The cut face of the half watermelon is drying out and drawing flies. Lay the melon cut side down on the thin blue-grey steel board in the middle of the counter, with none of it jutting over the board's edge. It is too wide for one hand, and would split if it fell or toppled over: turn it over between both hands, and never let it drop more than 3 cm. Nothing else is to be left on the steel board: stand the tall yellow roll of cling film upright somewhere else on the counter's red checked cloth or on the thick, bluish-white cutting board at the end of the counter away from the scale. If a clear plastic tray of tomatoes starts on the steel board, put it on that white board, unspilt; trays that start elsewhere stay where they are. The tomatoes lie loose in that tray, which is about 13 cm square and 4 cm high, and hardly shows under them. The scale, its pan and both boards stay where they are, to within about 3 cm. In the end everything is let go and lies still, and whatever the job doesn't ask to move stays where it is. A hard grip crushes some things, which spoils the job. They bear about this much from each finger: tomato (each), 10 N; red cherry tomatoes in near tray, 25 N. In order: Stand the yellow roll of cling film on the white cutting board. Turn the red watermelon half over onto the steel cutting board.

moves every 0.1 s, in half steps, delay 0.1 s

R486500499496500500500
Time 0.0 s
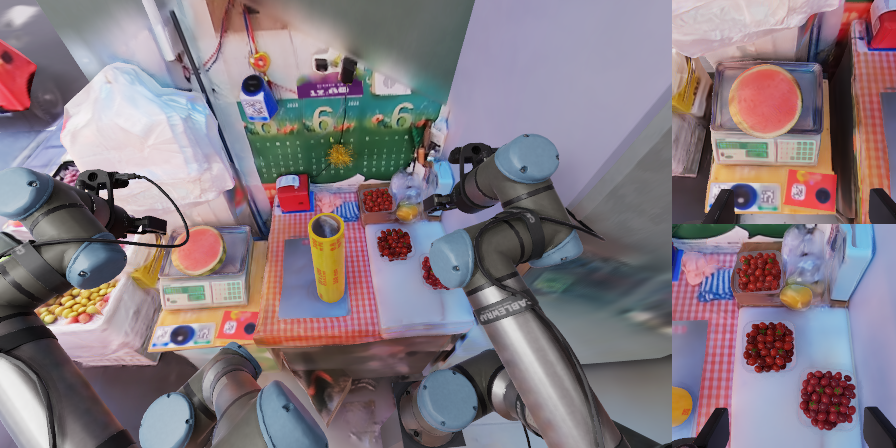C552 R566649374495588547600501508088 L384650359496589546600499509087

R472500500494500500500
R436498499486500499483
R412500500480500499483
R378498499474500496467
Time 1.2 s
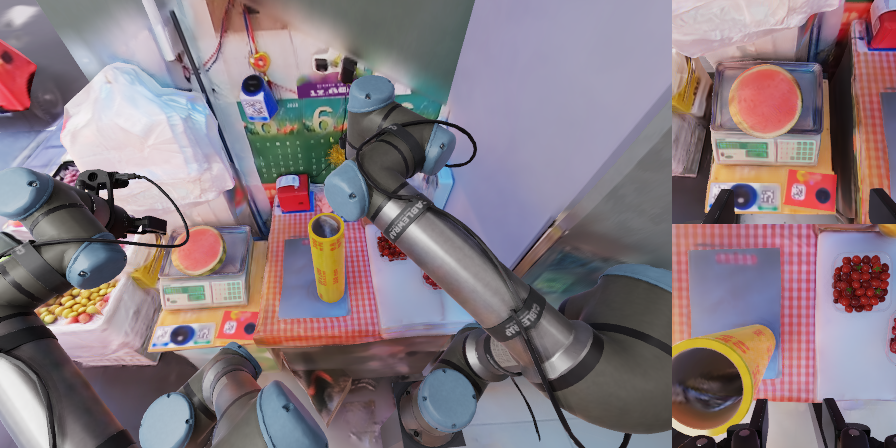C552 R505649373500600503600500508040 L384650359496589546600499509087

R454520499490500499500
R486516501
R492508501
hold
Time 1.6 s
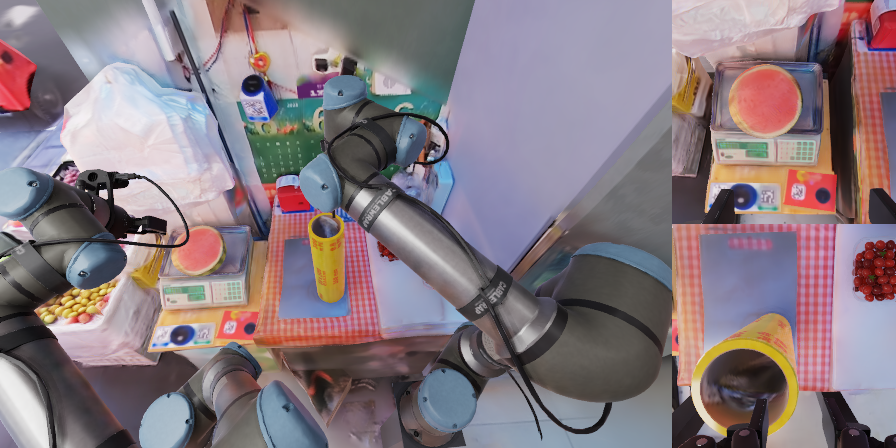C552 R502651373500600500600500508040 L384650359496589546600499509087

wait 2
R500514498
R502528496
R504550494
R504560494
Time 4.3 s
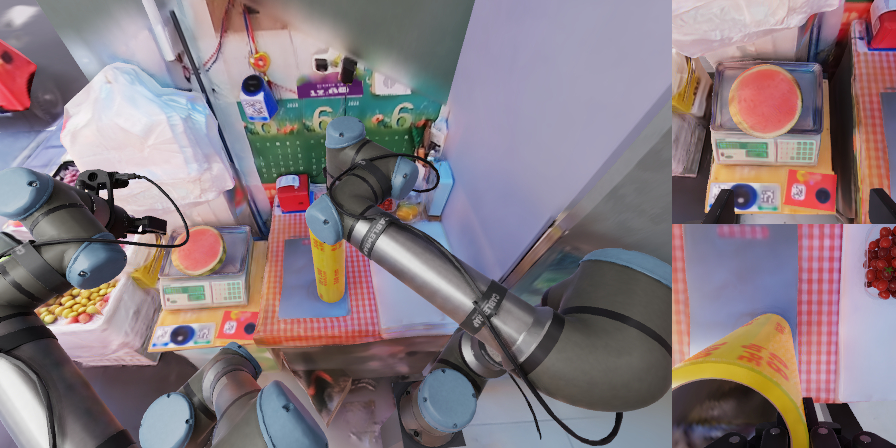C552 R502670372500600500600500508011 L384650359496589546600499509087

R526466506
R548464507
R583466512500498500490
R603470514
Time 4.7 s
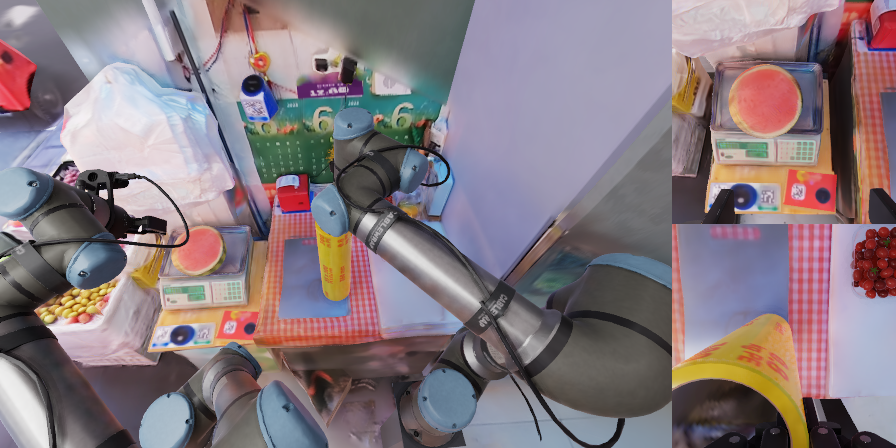C552 R510665373500600499600500508011 L384650359496589546600499509087

R621476515502496500490
R625480515
R629484513
R629488515500498500490
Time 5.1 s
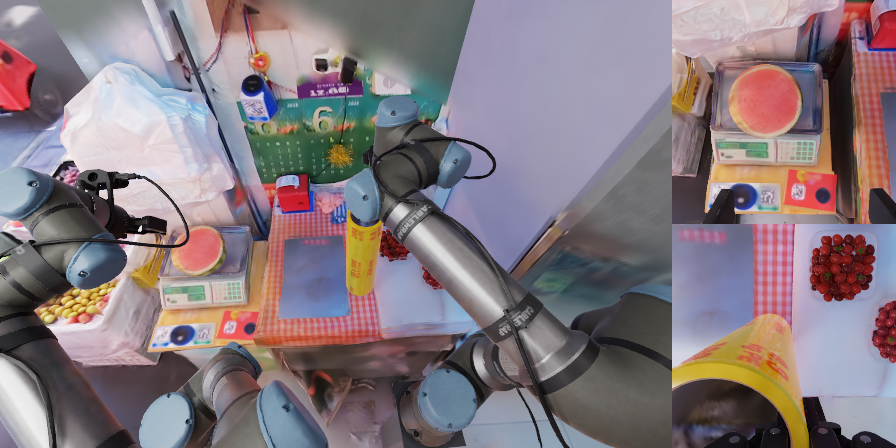C552 R536661376500600500599500510011 L384650359496589546600499509087

R627492515
R627494515500496500490
R611494520502500502490
R595496523500502502490
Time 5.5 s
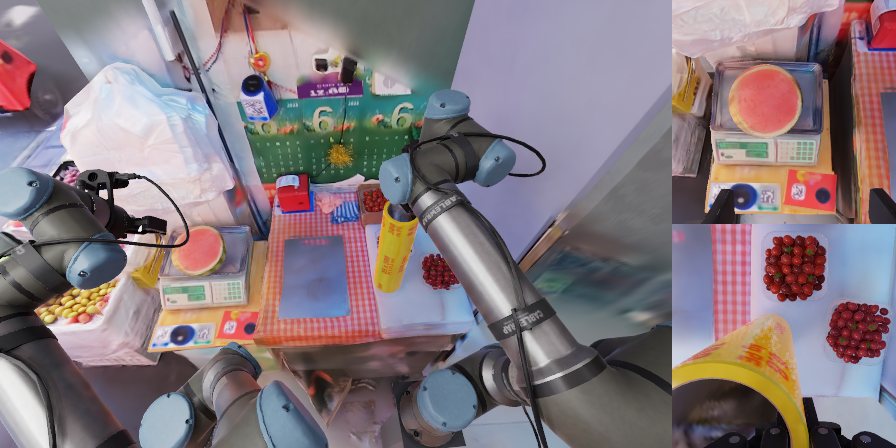C552 R558660378500600499599500511011 L384650359496589546600499509087

R562508525500506500490
R545516521
R521524514
R511524509502502500490
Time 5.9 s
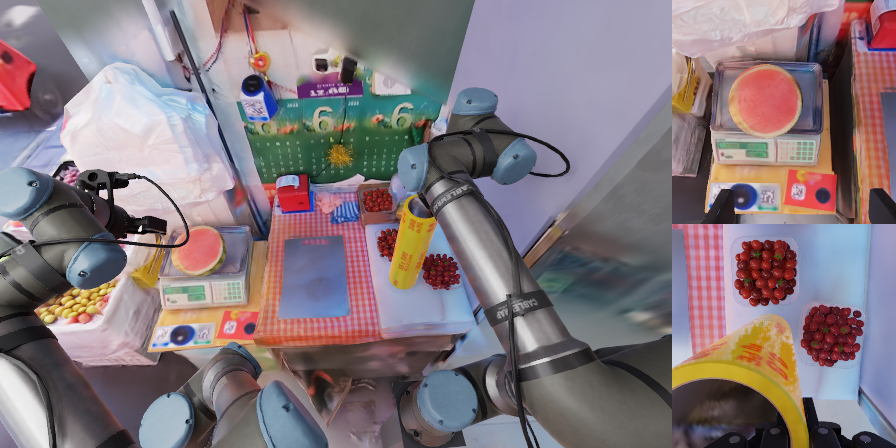C552 R565663381500600499600500509011 L384650359496589546600499509087

R502520504
R502512504
R502504502
hold
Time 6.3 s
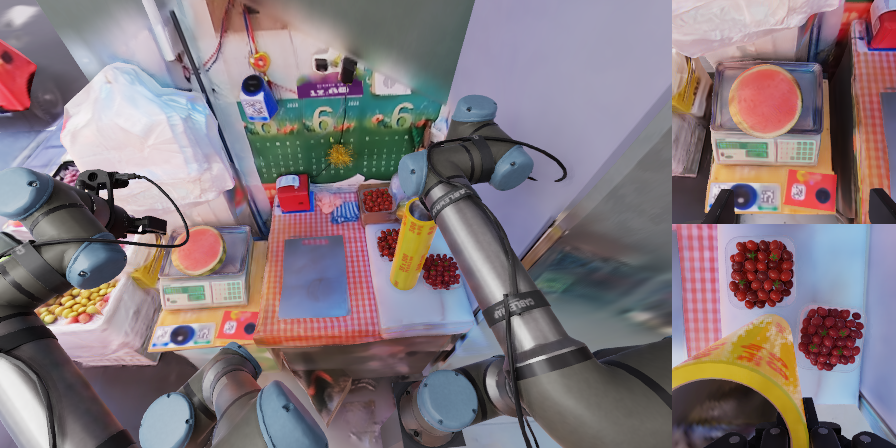C552 R565666381500600500600500508011 L384650359496589546600499509087

hold
hold
R502500502500500500523
R500500502500500500523
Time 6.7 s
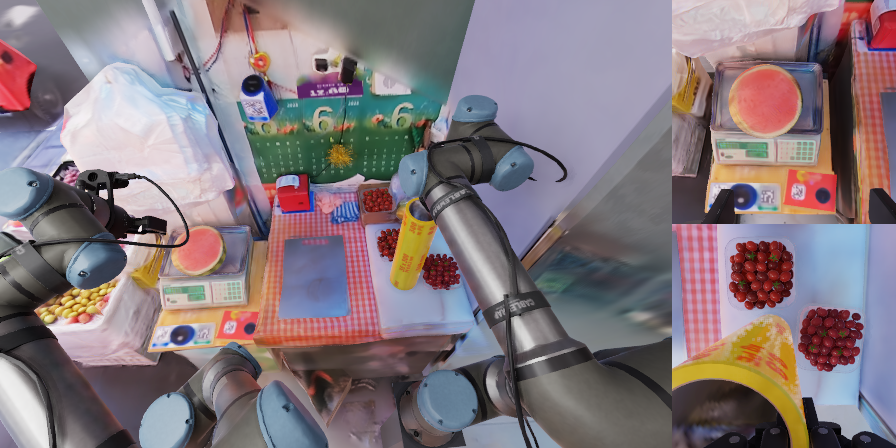C552 R565666381500600500600500508011 L384650359496589546600499509087

R500500500500500500523
R500500500500500500513
hold
hold
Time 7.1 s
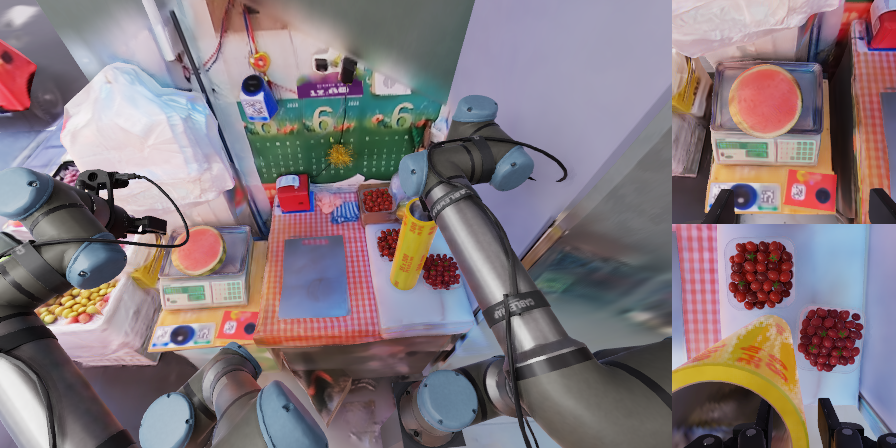C552 R565666381500600500600500508034 L384650359496589546600499509087

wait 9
R500486500 L498504502
R500470500 L498506502500502500500
R498444502 L487526511504508502500
R498432502 L479544518506514502500
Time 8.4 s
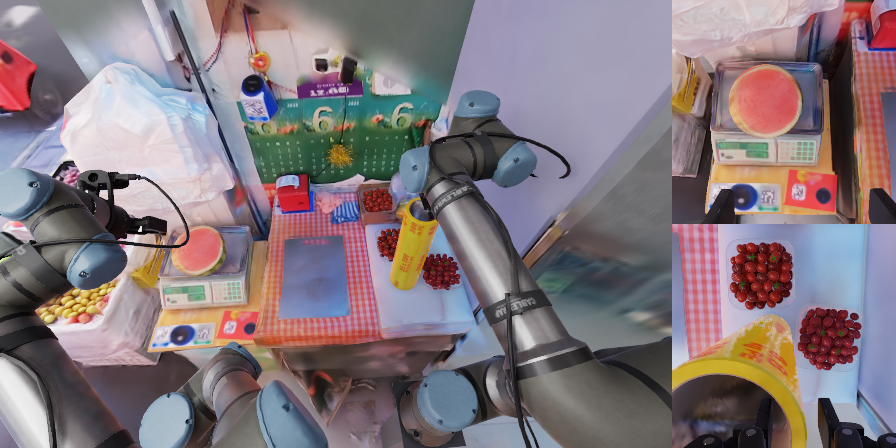C552 R565659381500600500600500508034 L383652360497588547600500506087

R475438512502492498500 L472560524508518503500
R452456523504484496500 L472560524508518503500
R411484538510470495500 L470564526510520503500
R386500548515462493500 L468564526510520503500
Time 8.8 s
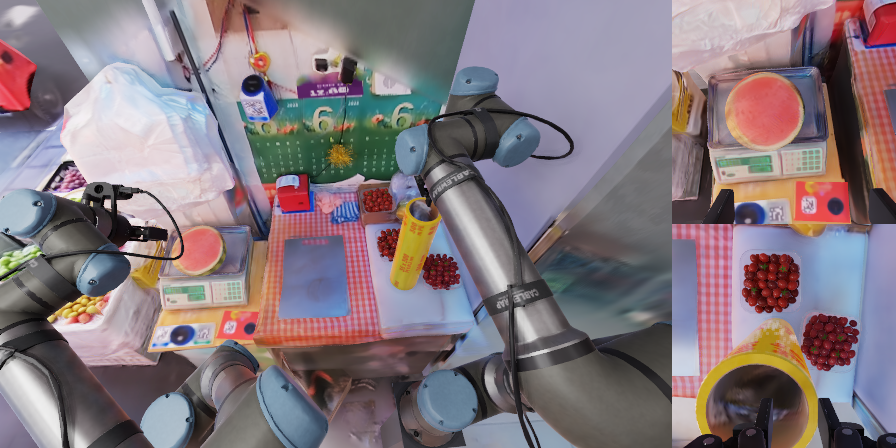C552 R558652385502600503599498517034 L378662364501586552600502496087

R368524553516456495508 L468566526510520503500
R368536551516454495508 L468564526508520503500
R371554543516456499513 L470564526508520503500
R371562539516456499506 L470564526510520501500
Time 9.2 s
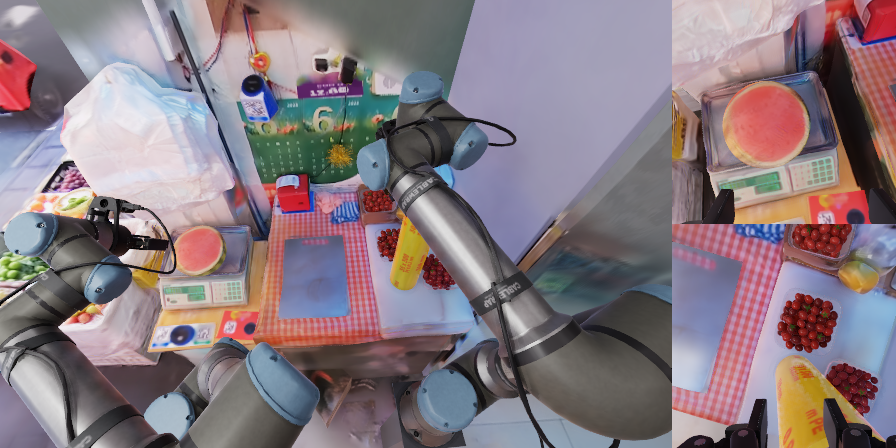C552 R531659395502599516588491546044 L372675369507582556598504482087

R373572533516458503510 L470564524510520501500
R375574531516456505505 L470562524510520501500
R378578529514458507510 L470562524508520501500
R380580529514458507505 L472562524508518501500
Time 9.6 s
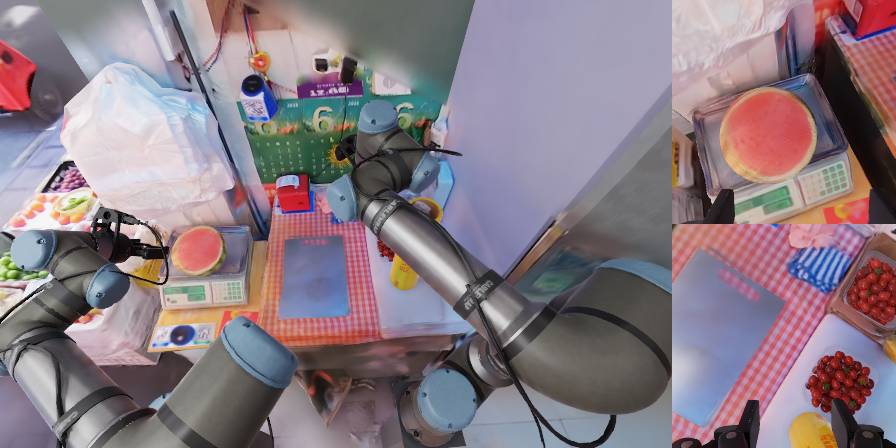C552 R511670400494597524575489565052 L367685373513579560596506471087

R380584527512460507510 L472562524508518501500
R380584525513458509505 L472560524510518501500
R378584523511458509509 L472560524510520499500
R380584523511458511505 L472560524510520499500
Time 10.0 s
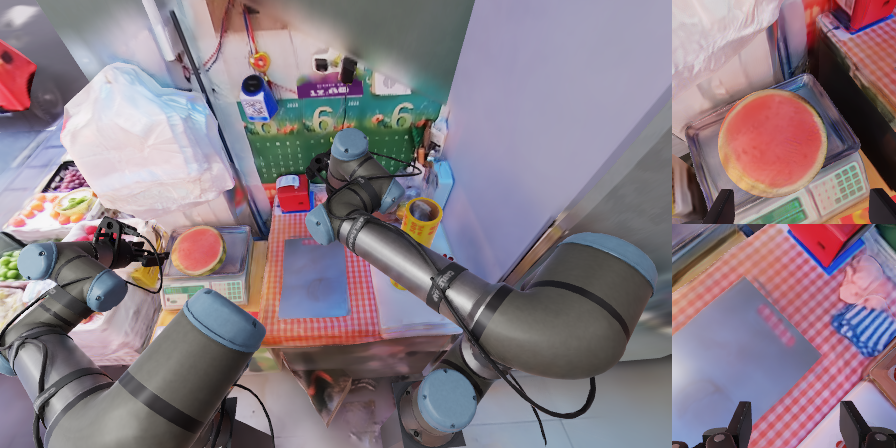C552 R489685405482594529557486581062 L362696377520576562592508461087

R380586523509458511509 L472560522508520499500
R380586523509458511505 L472560522508518499500
R380586523509458513510 L472560522508518499500
R380584523507458513505 L470558524510518499500
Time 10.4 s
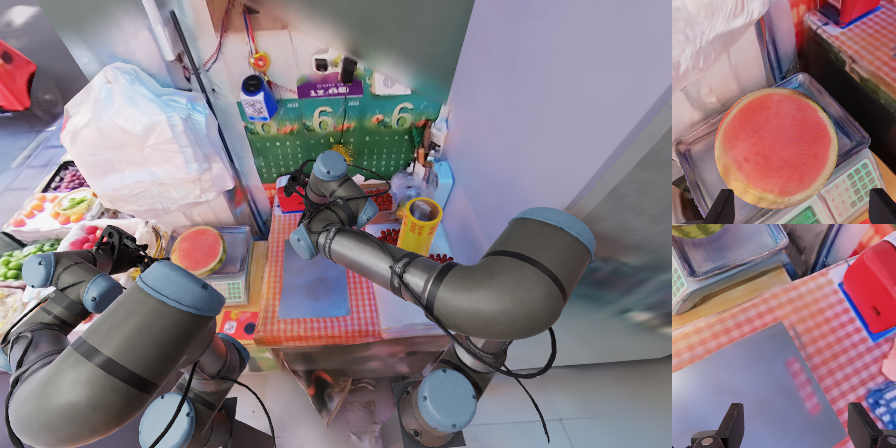C552 R468700410468590528535484592071 L357707381528572563586510450087

R380584523507458515510 L470558524510520499500
R378582523505458512505 L470558524508520499500
R380584523505458514509 L470560524508520499500
R378582525505458514505 L470560524508518499500
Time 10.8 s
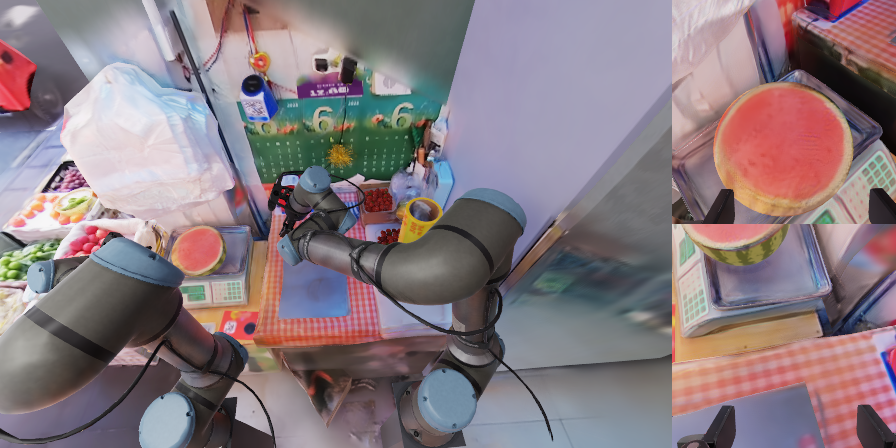C552 R443717415452585519508482598083 L351719386538568563578512439087

R380584523505458516507 L472558524508518497500
R380584521503458514500 L472558524508518497500
R382584518501458514500 L474558524508520497500
R382584520501458514500 L474560524508520497500
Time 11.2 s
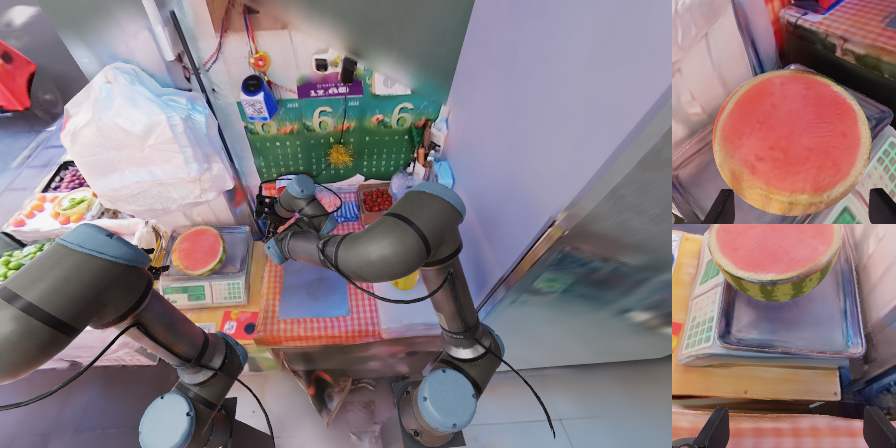C552 R421732419440580506483480597088 L346730390547564561571514431087

R380584521499458516500 L472560524508520497500
R380582525499458516500 L474560522508520497500
R380578529495458514500 L474558522508520497500
R381576533491458511500 L476556522506518494500
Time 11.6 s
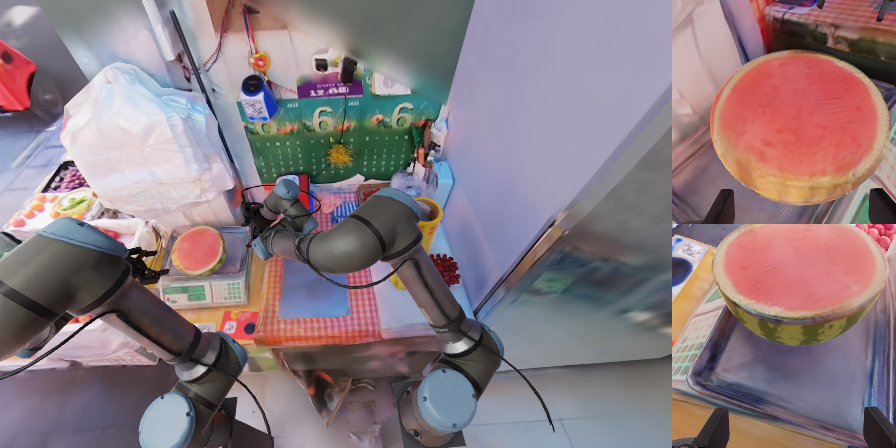C552 R399746424433574488460479589088 L341740394556559558562516423087

R391566532489462507500 L480552521506516496500
R402560529489468507500 L487548519504514496500
R433546515494478504500 L495538516504510498500
R454536505496486502500 L501528512
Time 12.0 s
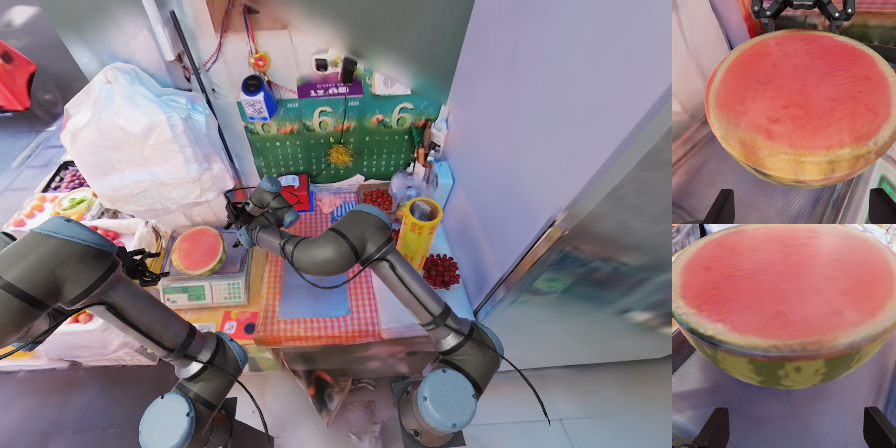C552 R384755429434570472446481582088 L339748397561557555556517419087

R480520497 L504514506
R490510497 L502506504
R498504496
R498504498
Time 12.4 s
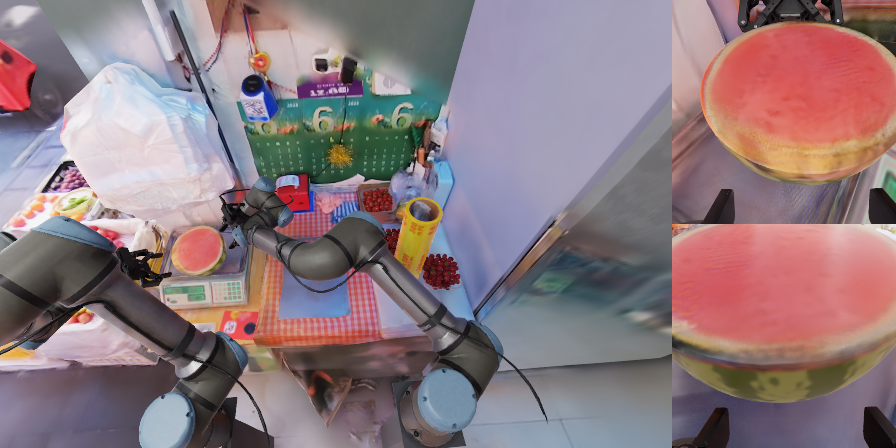C552 R382757429435570470444482581088 L339749398561557555556518419087

R498502498
hold
R500502496
hold
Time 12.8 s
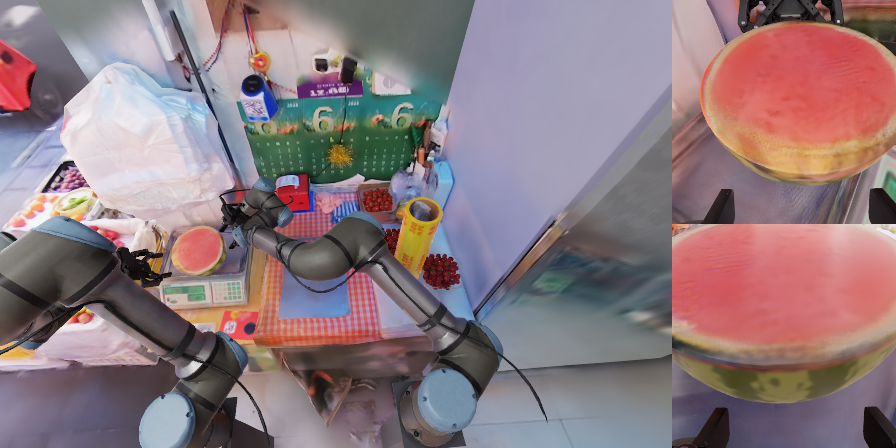C552 R381758429435570470444482581088 L340750398561557555556518419087

hold
hold
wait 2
R496506498 L504508500
R494514494 L510516501
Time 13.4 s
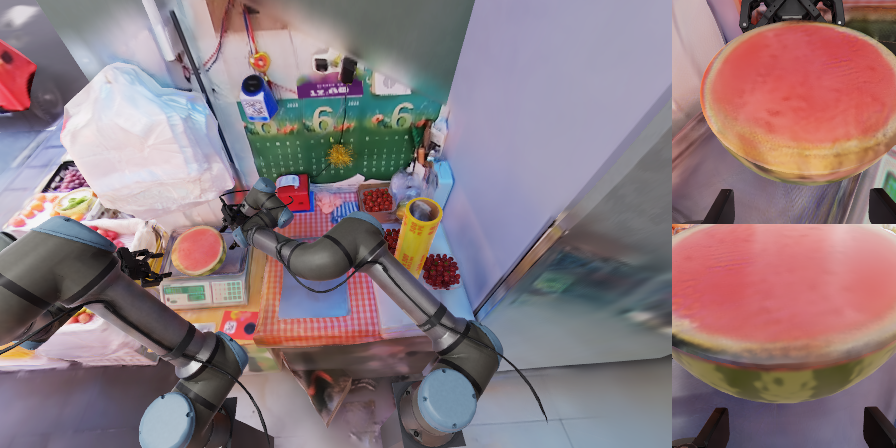C552 R381758428435570470444482581088 L339750398561557555556518419087

R487530487 L520532505
R483548483 L525542508
R479544482 L527536512
R479530484 L525524512
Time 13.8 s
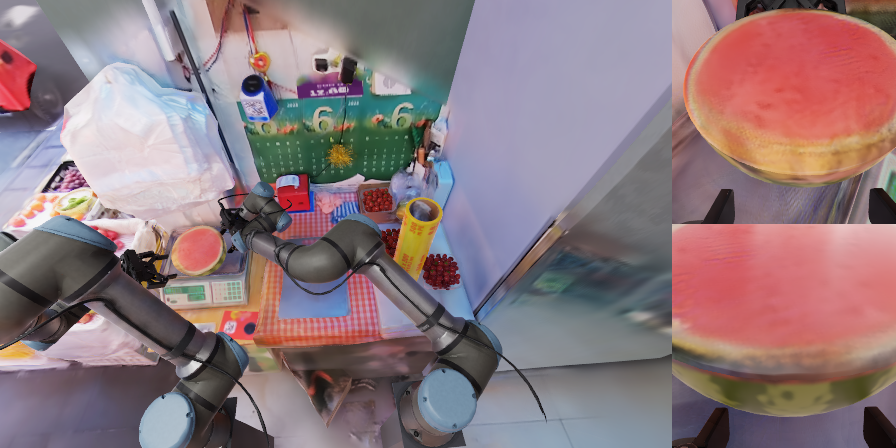C552 R378764425435570470444482581088 L344756400561557555556518419087

R481514487 L521510512
R483510487 L519506509
R488500493 L512500507
R490494493 L508496503
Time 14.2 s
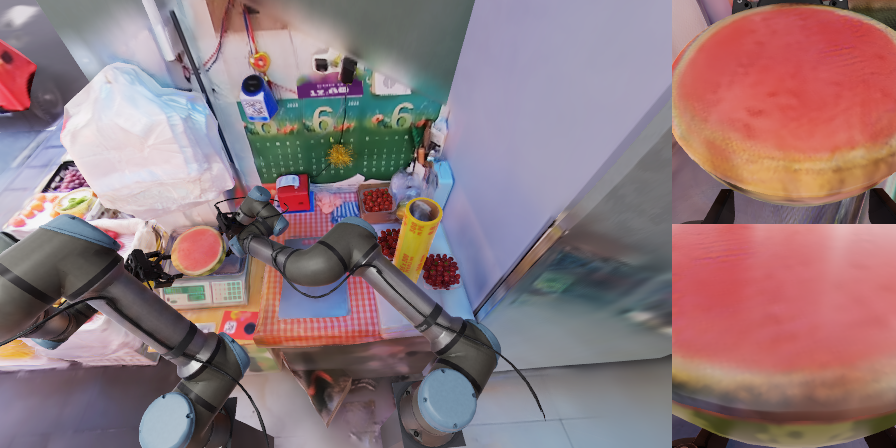C552 R376765424435570471444482581088 L346757402561557555556518419087

R492488493 L506492502
R490482493 L508488503
R490472493 L506482502
R490466495 L506476500
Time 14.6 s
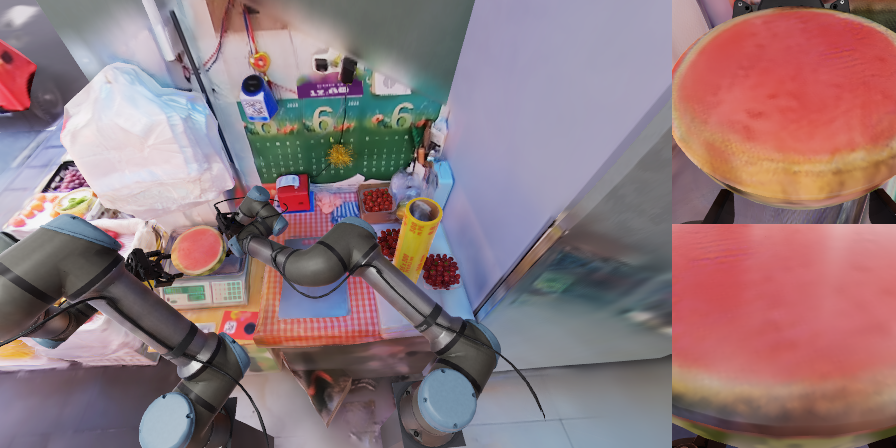C552 R376764424436571470444483581088 L346755402561557555556518419088

R490468495 L506482500
R490476495 L506492500
R492482495 L506498500
R490482495 L506498500
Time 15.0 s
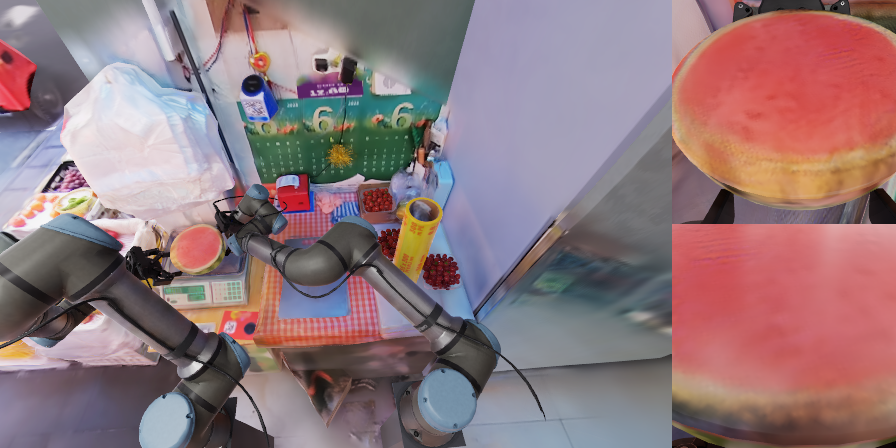C552 R376762424436571470444483581088 L346754402561557555556518419088

R490482495 L506498500
R490484495 L506498500
R490484495 L506498500
R490484495 L506498500
R490484495 L506498500
R490484495 L504498500
R490484495 L506498500
R490484495 L506498500
R490484495 L506500500
R498476496500502504500 L508492503500504500500
R504470496500504504500 L512486503
R527458494500512504500 L525478510500512500500
R543450491500516504500 L537474513500518500500
R561448486500524504500 L551472518498526500500
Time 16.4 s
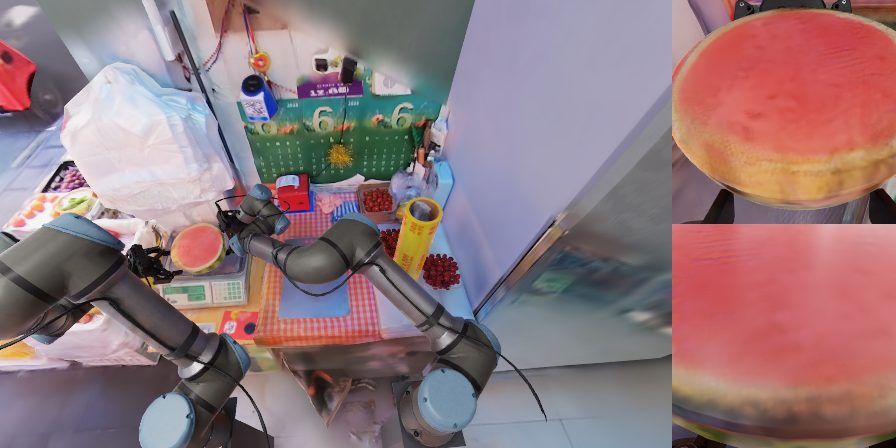C552 R382758423433570475451483585088 L351751404565557550549518415088

R565446483498524504500 L553472516498526500500
R570450477498528504500 L557476512498528500500
R568452473498526504500 L558476508500528500500
R569460467500528504500 L560480502498530502500
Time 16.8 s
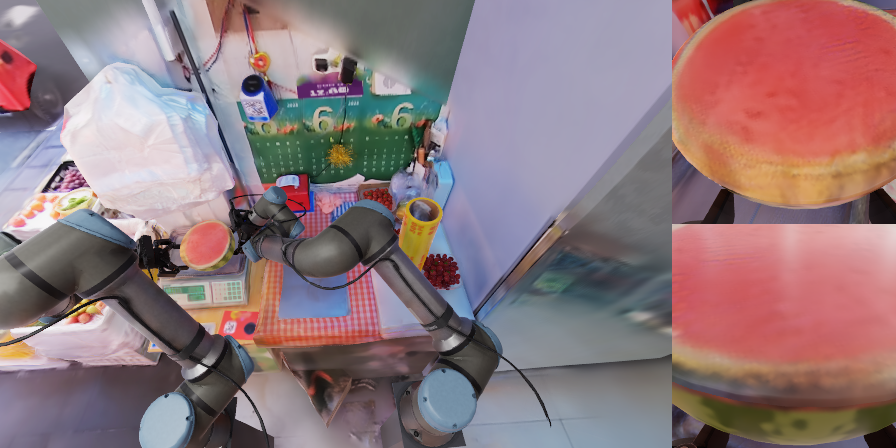C552 R394752419429569485465484592088 L359747405572557538536516408088

R567462463500526504500 L560482496498528502500
R563466454498526504500 L559488488498528502500
R560468450498526504500 L557488484498526502500
R560472448498526504500 L558490480498526502500
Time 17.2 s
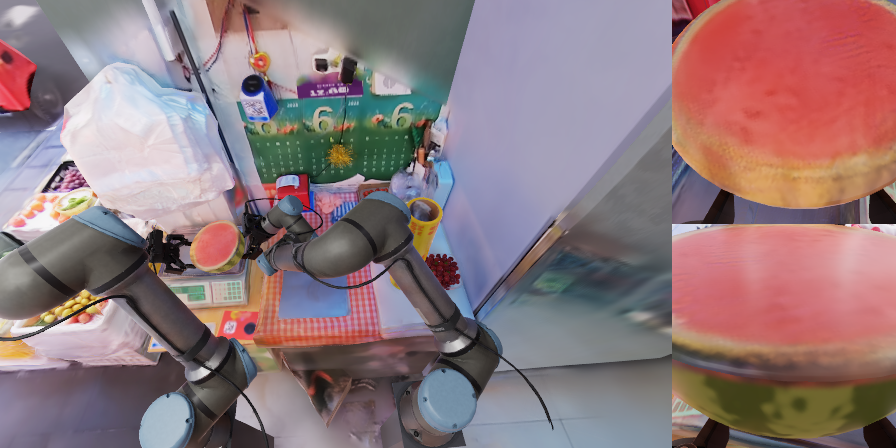C552 R408747410427568497483486597088 L371745403577559523517515403088

R560472446500526504500 L560490478498526502500
R558474444500524504500 L560492476498526500500
R556474444500524504500 L560492476498526502500
R556474444498524504500 L562492474498524502500
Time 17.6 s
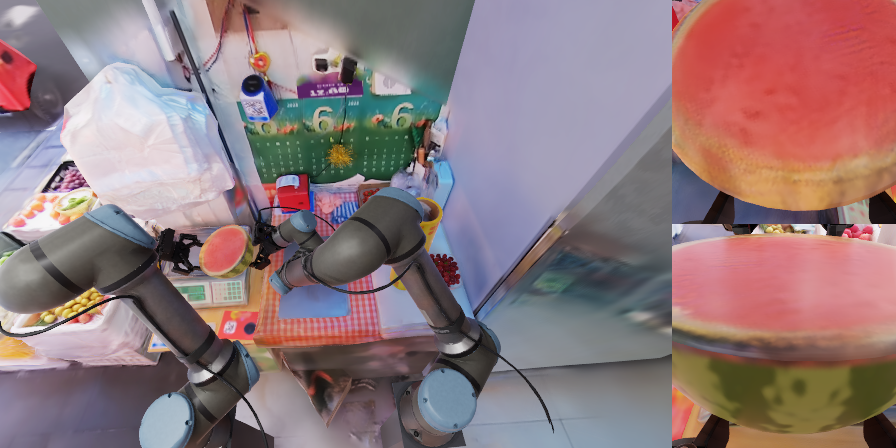C552 R419744400426567508499487599088 L381744399580560509501514401087

R556474442498526504500 L562492474498524502500
R556474442500526504500 L566492475498526500500
R554474442500526504500 L566490475498528502500
R550474447500524504500 L564488479498526502500
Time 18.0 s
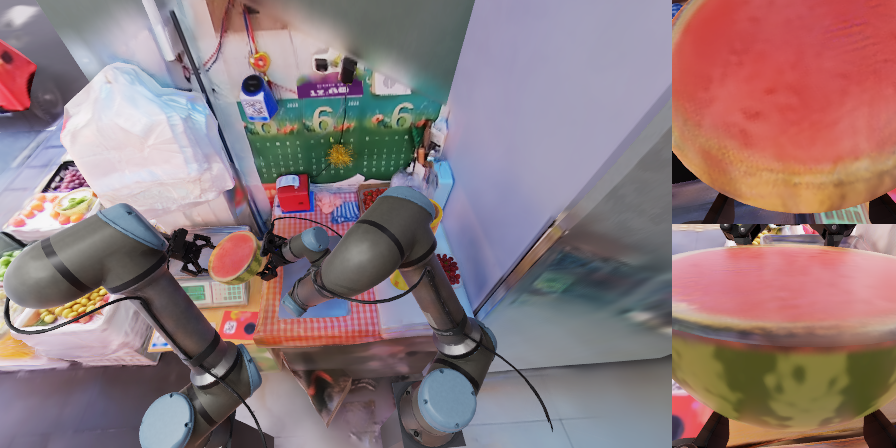C552 R429741390428567518513488598088 L391743396580561497487513402087

R546474451500524504500 L560490478498524502500
R533480464500518504500 L545492485498518500500
R520484473500512504500 L535494489500512500500
R505488490 L516494495
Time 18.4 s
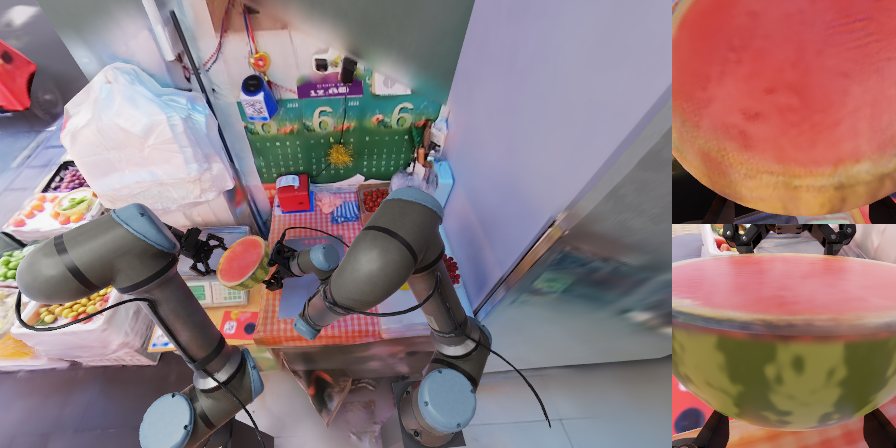C552 R436738383429566526525489596088 L399742393578561487475512404087

R500490496 L510496497
R496490502 L504496498
R496492500 L504496498
R496492500 L504496498
R496492502 L504496498
R496492502 L504496498
R496492502 L504496498
R496492502 L504496498
R496492502 L504496498
R496492502 L504496498
R496492502 L504496498
R496492502 L504496498
R502490494502502502500 L512496497498504500500
R509488489502506502500 L521494493498508500500
R524482474502514504500 L539492487498516502500
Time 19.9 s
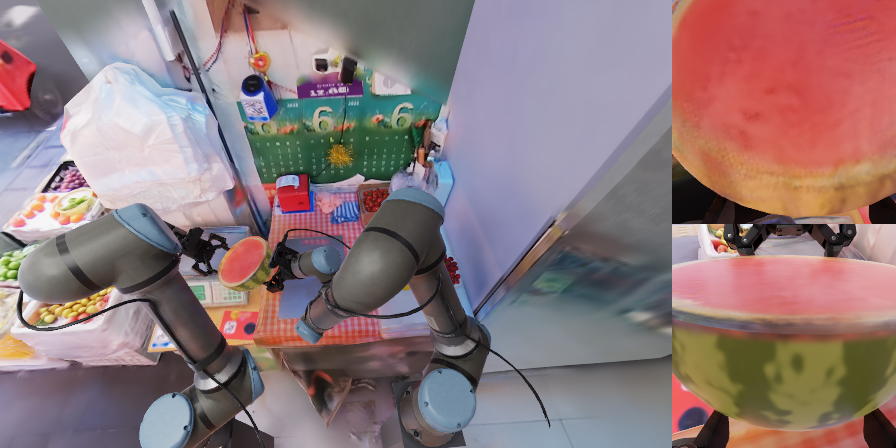C552 R438738381430566528528489595088 L401742392577562485472511405088

R535478462500520504500 L549492482498520500500
R548472449500526506500 L566490477498526502500
R550470445500528506500 L570490475498530500500
R552474444500532506500 L576490473498532502500
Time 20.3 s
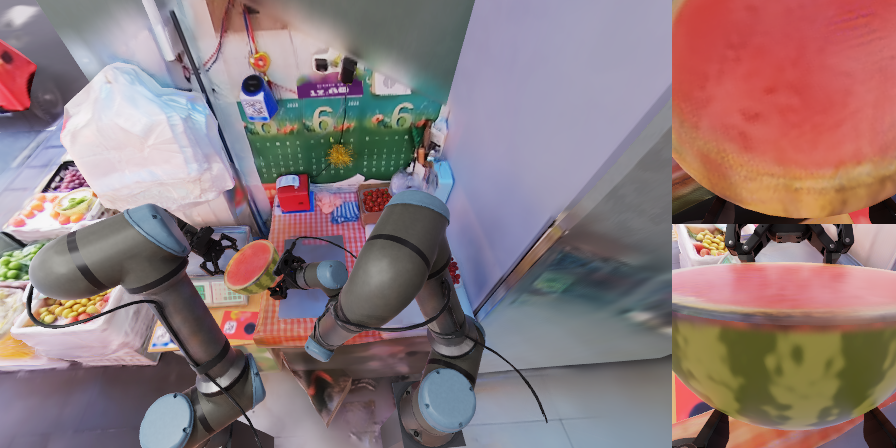C552 R447734372434564539544490589088 L413741388573562471456510411088

R550476445500532506500 L576492473498532502500
R546478445502532506500 L576496473496532502500
R544480445502532506500 L576496473496532502500
R540482449502532506500 L572498473496532502500
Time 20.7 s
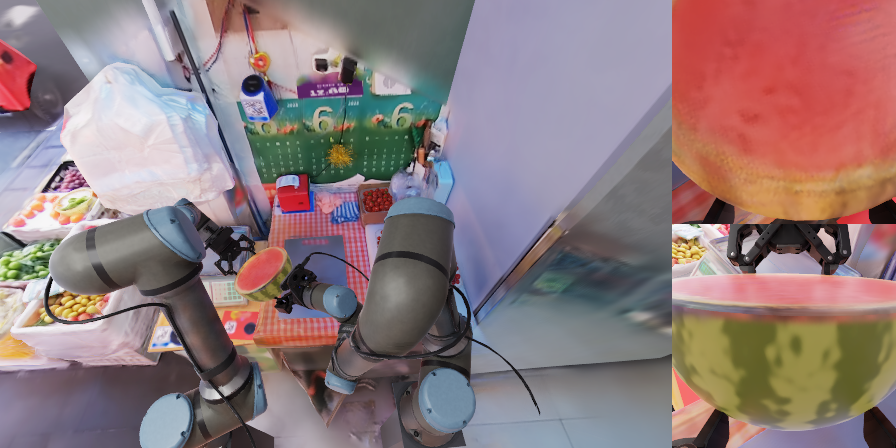C552 R455731363441563551559491580088 L425741385566563458441508420087

R538486451500530506500 L570500473498530502500
R531488456500528506500 L564500475498528500500
R529490458500526504500 L562500474496526500500
R525492462500524504500 L556500478496524500500
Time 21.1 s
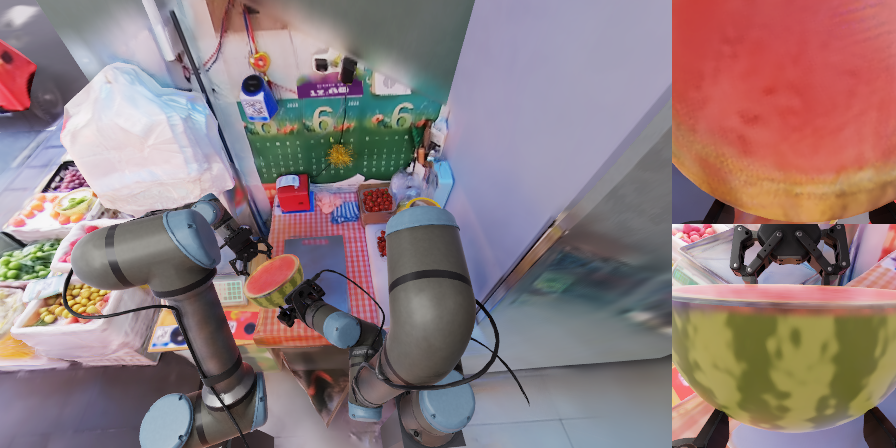C552 R462730353450561561574493567088 L438741380555563445426506433087

R525492466502522504500 L554500478496524502500
R520494469500520504500 L550500480498522500500
R520492471500520502500 L546500479498520500500
R518492475500518502500 L541500481498516500500
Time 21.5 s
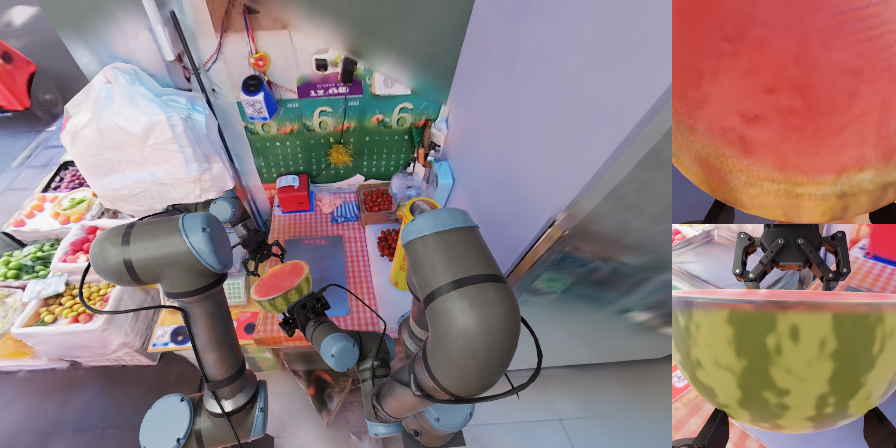C552 R466729347458561567582495557088 L446742377547563437417506444087

R516492477502516504500 L537500483496516502500
R515494481502514504500 L535500485496514502500
R513494481500514502500 L533500484498514502500
R513494483500514502500 L531500482498512500500
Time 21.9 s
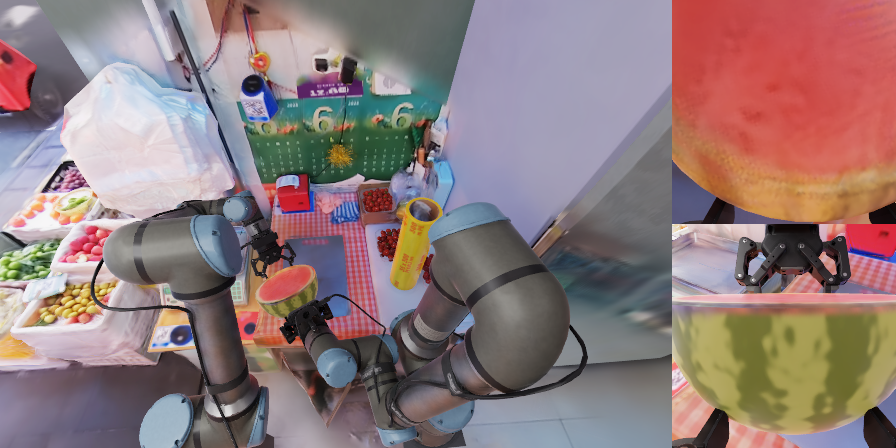C552 R469729344463560570587495550088 L451742375541562433413504451087

R511494485500514502500 L531500484498514500500
R509494487502512502500 L527500486498512500500
R507494486502512502500 L525498488498510500500
R503496492502506502500 L515498489
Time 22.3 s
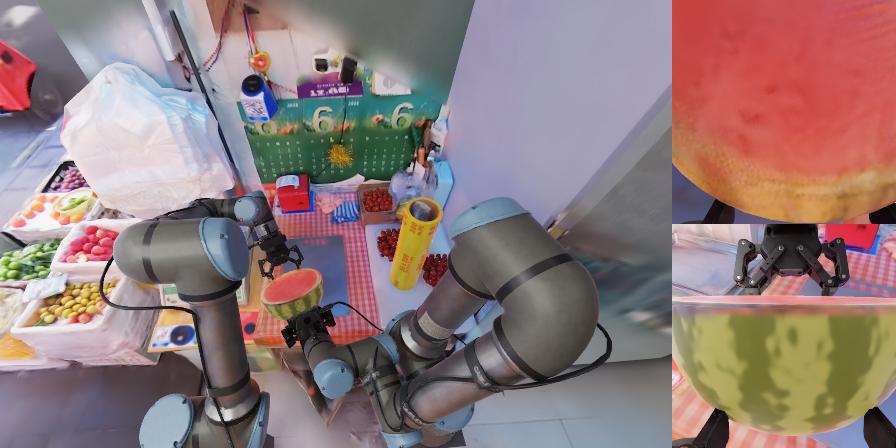C552 R471728341468560573590496543088 L456742373535562430410504458087

R498496498 L509498493
R498496502 L502498496
R498496502 L502496496
L502496494
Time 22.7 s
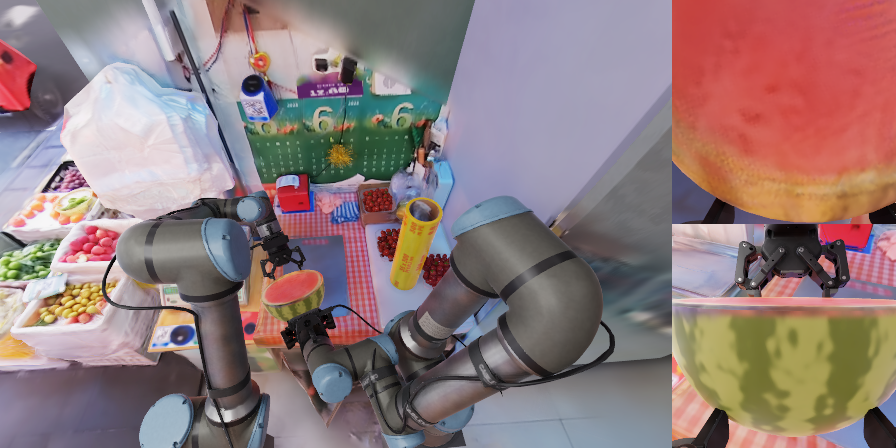C552 R471728340469560573591496542088 L457743373535562430409504458088

L502496496
L502496496
L502496496
L502496496
L502496496
L502496496
L502496494
L502496494
R502494498500504502500 L511498493498504500500
R506492494500508502500 L517498489498508502500
R511490487502512502500 L527498484498512502500
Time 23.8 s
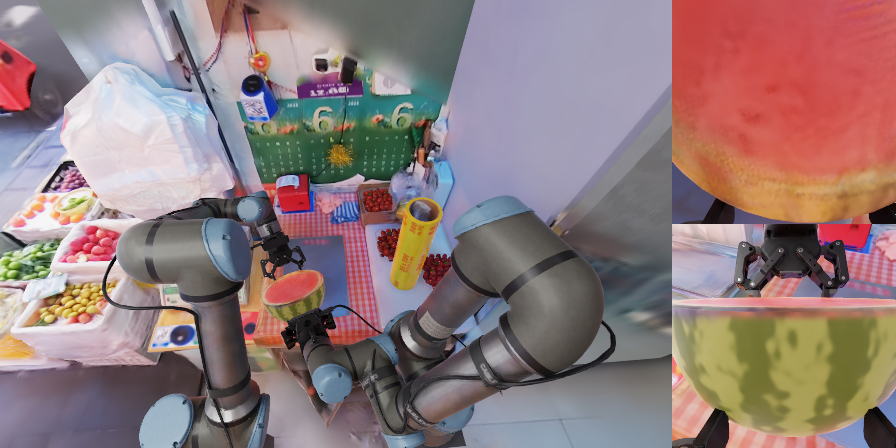C552 R472728339471560574592497539088 L458743372532562429408503461088

R511488485502514502500 L531498482498514502500
R513486483504516504500 L538500481498516500500
R515484483502518504500 L540500479498518500500
R517488481502520504500 L544502475498520502500
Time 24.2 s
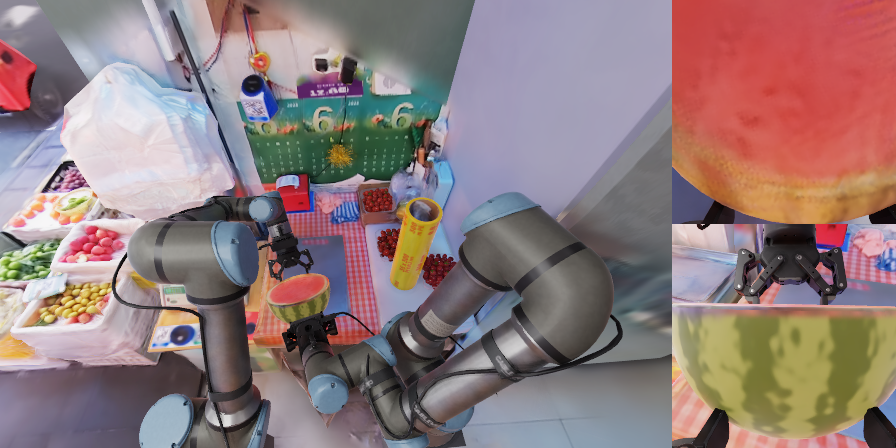C552 R475726337477559577595497531088 L464743370526562426405503469087

R520488479502520504500 L548502471498522502500
R522488478504524504500 L554504470498526502500
R524486476504524504500 L557502466498526502500
R519496481502522502500 L548508471498522502500
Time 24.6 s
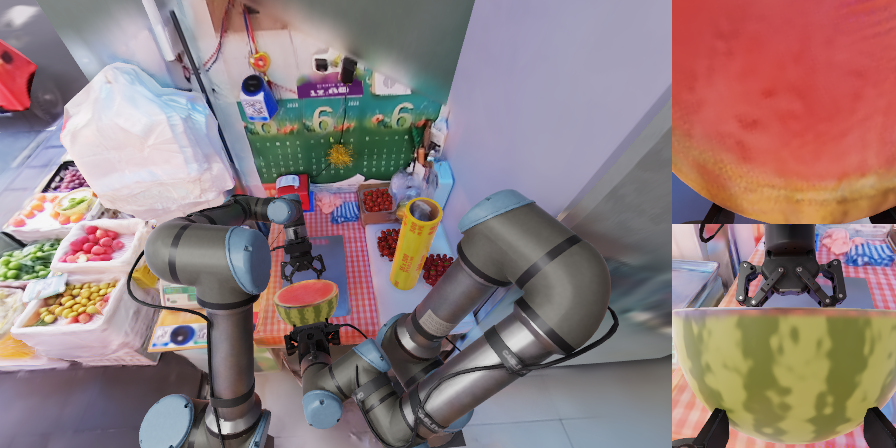C552 R479724332488558581599500515088 L474744365512562423401501486087

R515506485500516502500 L536512477498518502500
R507516492500510500500 L519518485498510500500
R502518496 L511518489498506500500
R500514502 L502518498
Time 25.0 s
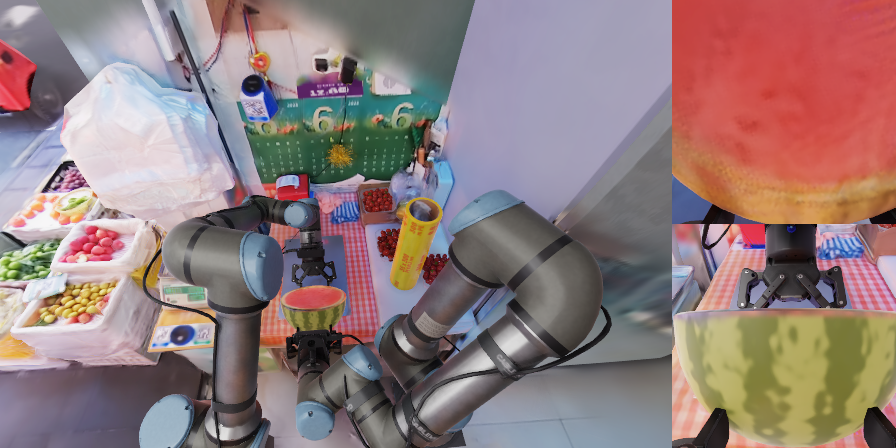C552 R481727330493558581600500509088 L478748363506562422400501493087

R500508504 L502516500
L499506520
L497498536
L494480560
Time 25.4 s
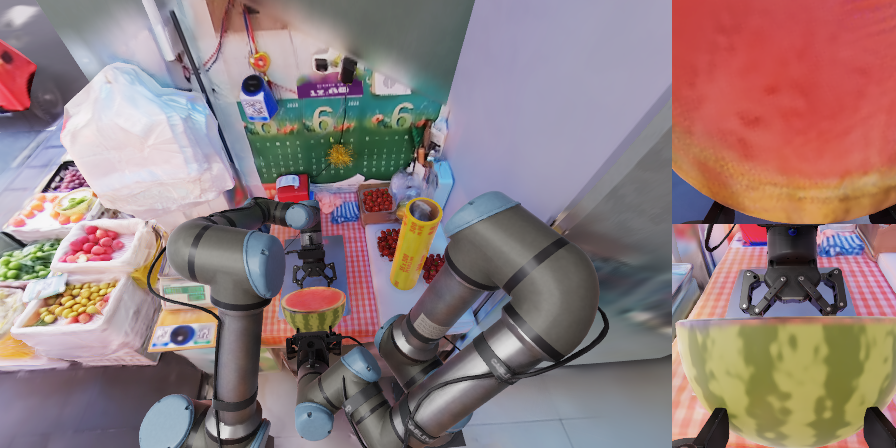C552 R480727330493558581600500509088 L478749367506562422400501493087

L489466567
L490448557500498502500
L493442542
L497452520
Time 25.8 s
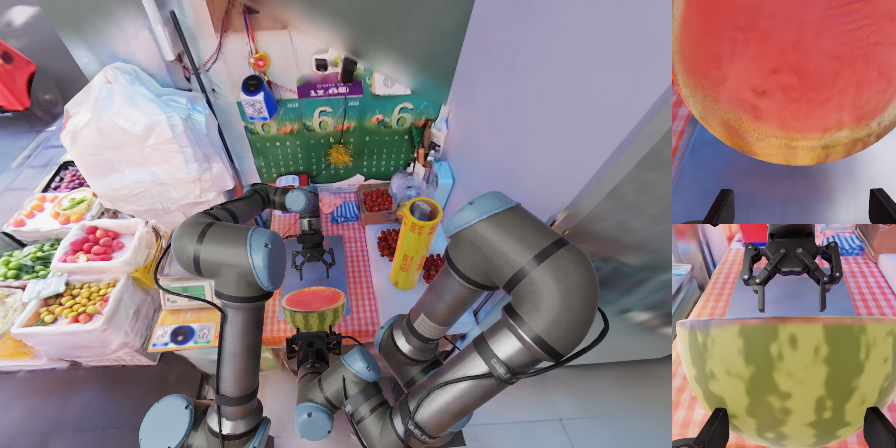C552 R481727330493558581600500509088 L477740377506561421400500492087

L497462512
L498480502
L498488502
L498496500
